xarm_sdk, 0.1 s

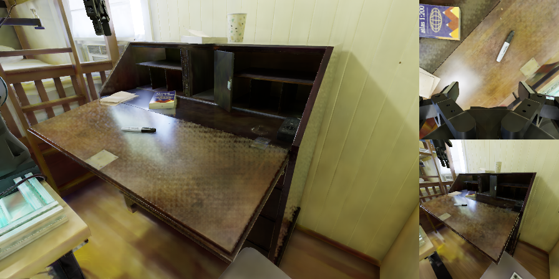R 369 -3 295, 3 -7 -100, -68 -73 3, 85. Camera -10 -704 296, 70 53 -47, 60 -80 -1
arm.set_servo_cartesian([369.4, -3.4, 294.5, 178.3, -3.7, -42.6])
arm.set_gripper_position(850)

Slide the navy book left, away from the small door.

arm.set_servo_cartesian([443.2, 10.5, 262.5, 178.1, -9.6, -44.0])
